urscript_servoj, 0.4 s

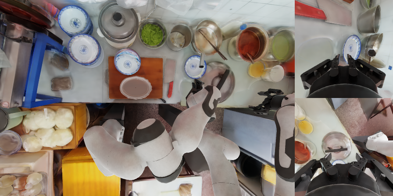R joints -22 -44 -14 -148 -10 104 51, 255 -508 350, -1 0 -100, -82 57 1, 85. L joints -64 34 0 -109 73 146 108, 353 -289 86, 65 -11 -75, 74 -14 66, 27. Camera 318 185 969, -9 -14 -99, 2 -99 14
servoj([-0.3771, -0.7653, -0.2385, -2.5817, -0.1706, 1.8217, 0.8905]) # right
rq_move(0) # right
servoj([-1.1247, 0.5865, -0.0057, -1.8945, 1.2797, 2.5449, 1.8922]) # left
rq_move(173) # left

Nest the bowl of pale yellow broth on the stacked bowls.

servoj([-1.1111, 0.6979, 0.0240, -1.8014, 1.3101, 2.5842, 1.8784]) # left
